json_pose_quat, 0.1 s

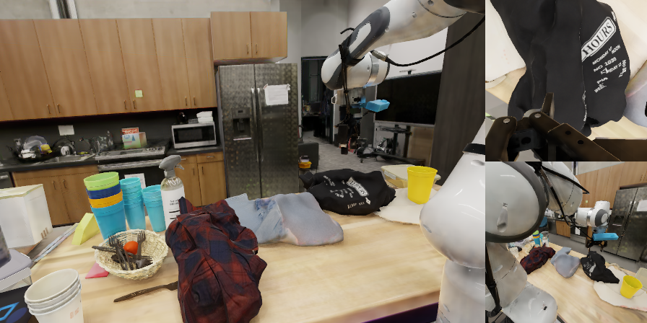R 486 -126 217, 0 -1 -100, -55 84 -1, 89. Camera -210 433 418, 94 -23 -25, -25 -96 -7
{"arm": {"position": [0.486, -0.126, 0.217], "rotation": [0.002, 0.287, -0.958, 0.005], "gripper": 0.089}}

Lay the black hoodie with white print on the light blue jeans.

{"arm": {"position": [0.493, -0.126, 0.218], "rotation": [0.000, 0.292, -0.956, 0.000]}}
